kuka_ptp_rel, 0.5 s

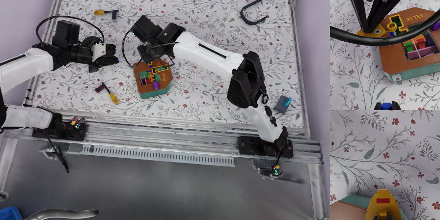R joints 60 135 124 -51 11 22, 315 75 114, 41 29 -86, 58 -82 -1, 7. L joints -16 77 38 -13 44 55, 263 200 122, 24 -79 -57, -97 -14 -21, 10. Camera -154 -21 854, 31 2 -95, 8 -100 1

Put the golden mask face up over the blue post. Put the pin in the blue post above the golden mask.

R: PTP_REL {A1 -0.06, A2 0.07, A3 0.00, A4 -0.03, A5 -0.01, A6 -0.10}
R: GRIP(0.0)
L: PTP_REL {A1 0.00, A2 0.00, A3 0.00, A4 0.00, A5 0.00, A6 -0.05}
L: GRIP(0.0)
